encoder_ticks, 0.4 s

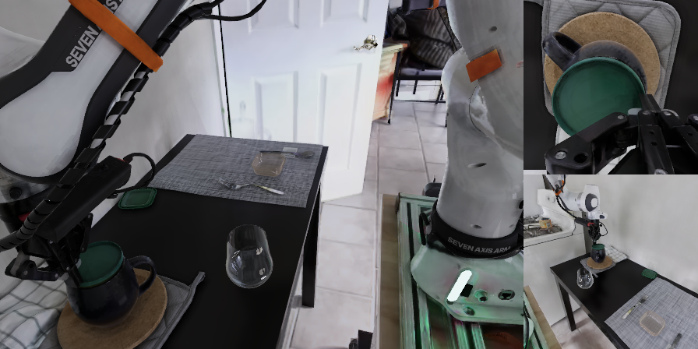R joints 17 23 9 -111 -5 133 28, 560 264 149, -1 0 -100, 1 100 0, 2. Camera 171 507 542, 28 -79 -54, -95 -30 -5
2243,2306,2145,787,1991,3562,2371,2

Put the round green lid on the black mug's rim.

2244,2312,2144,791,1990,3564,2372,18
